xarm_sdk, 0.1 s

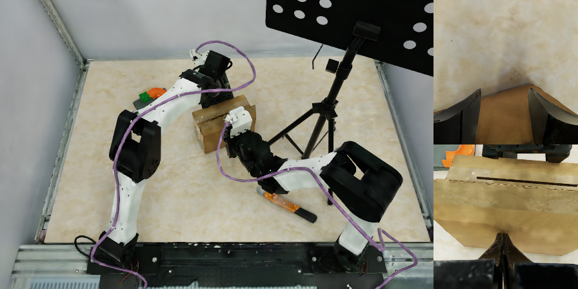R 348 15 102, 85 46 -25, 48 -88 0, 0. L 491 39 91, 61 -10 -79, 20 -94 27, 52. Camera -158 16 950, 48 3 -87, 0 -100 -3
right.set_servo_cartesian([348.3, 15.1, 101.7, 179.8, -75.7, 28.6])
right.set_gripper_position(0)
left.set_servo_cartesian([490.6, 38.7, 90.7, 161.3, -33.5, 22.4])
left.set_gripper_position(497)

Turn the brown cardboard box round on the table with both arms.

right.set_servo_cartesian([346.7, 31.8, 92.4, 179.3, -75.0, 28.2])
left.set_servo_cartesian([472.2, 39.4, 96.9, 161.0, -31.3, 18.6])
left.set_gripper_position(494)
